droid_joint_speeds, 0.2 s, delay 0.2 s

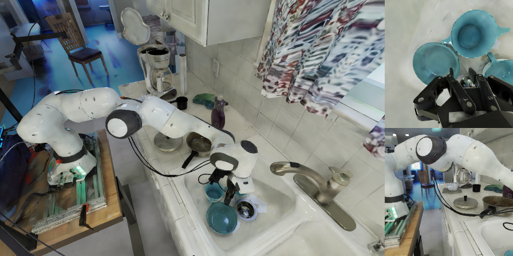R joints -24 74 -20 -50 13 117 19, 609 -453 -116, -16 -7 -99, 81 57 -17, 37. Camera 276 -752 739, 31 66 -68, 91 -42 0

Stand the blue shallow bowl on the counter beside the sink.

[-0.03, 0.13, 0.00, 0.15, 0.01, -0.01, 0.01, 0.55]
